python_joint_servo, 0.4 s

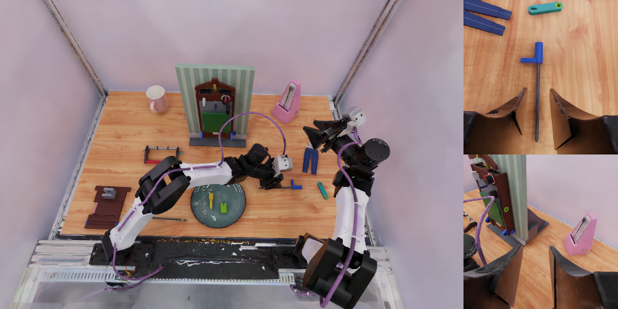R joints -26 62 42 30 -63 6, 336 -302 322, 80 60 6, 60 -80 5, 35. L joints -58 134 95 7 28 12, 262 -246 62, 1 -88 -47, -100 -4 6, 30. Camera -120 -49 917, 50 -1 -86, 1 -100 2
right.servo_j([-0.452, 1.081, 0.737, 0.526, -1.100, 0.107])
right.gripper.move(0.035)
left.servo_j([-1.006, 2.337, 1.661, 0.129, 0.482, 0.214])
left.gripper.move(0.030)

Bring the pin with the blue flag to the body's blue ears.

right.servo_j([-0.461, 1.091, 0.724, 0.500, -1.112, 0.117])
right.gripper.move(0.036)
left.servo_j([-1.010, 2.346, 1.674, 0.129, 0.495, 0.220])
